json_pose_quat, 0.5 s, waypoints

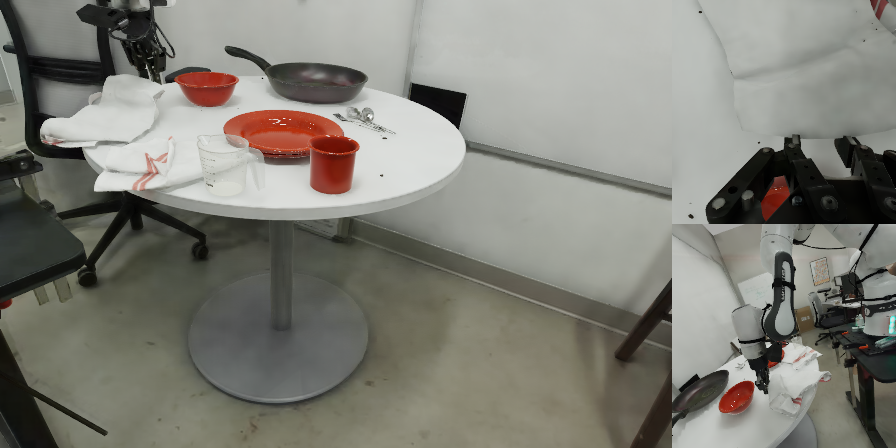R 576 191 72, 9 2 -100, -8 100 1, 40. Camera -1 -801 357, 70 50 -52, 62 -78 7
{"arm": {"position": [0.576, 0.191, 0.072], "rotation": [0.045, -0.038, 0.998, 0.007], "gripper": 0.040}}

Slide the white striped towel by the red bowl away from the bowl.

{"arm": {"position": [0.573, 0.187, 0.080], "rotation": [0.051, -0.037, 0.998, 0.002]}}
